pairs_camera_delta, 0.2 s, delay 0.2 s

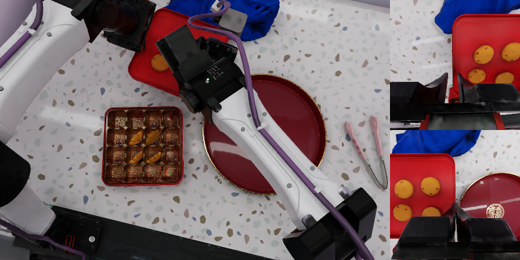R 43 -127 654, 27 -48 84, 93 37 -9, 2. L -129 -194 659, 16 -20 97, 93 36 -8, 24. Camera 735, 1 -21 -98

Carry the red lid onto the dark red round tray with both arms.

R: grip=-2 | L: position x=+0 y=-1 z=+1 rotation rx=+1.5 ry=+0.7 rz=-0.2 grip=+1
